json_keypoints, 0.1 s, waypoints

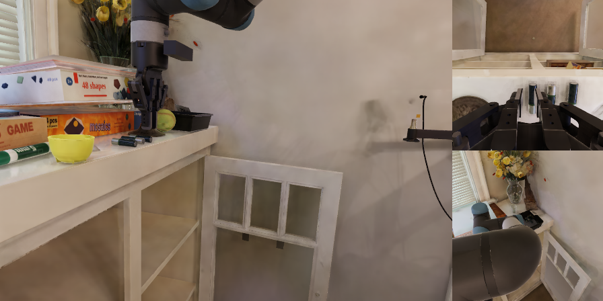R 613 -301 49, -1 0 -100, 25 97 0, 17. Camera 458 325 103, -2 -98 -18, -100 1 6
{"arm": {"points": [614.0, -301.3, 168.7, 608.3, -318.6, 48.7, 617.6, -283.0, 48.8]}}

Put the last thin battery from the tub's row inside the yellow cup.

{"arm": {"points": [555.7, -319.0, 222.5, 552.5, -330.0, 102.7, 557.7, -310.7, 102.4]}}
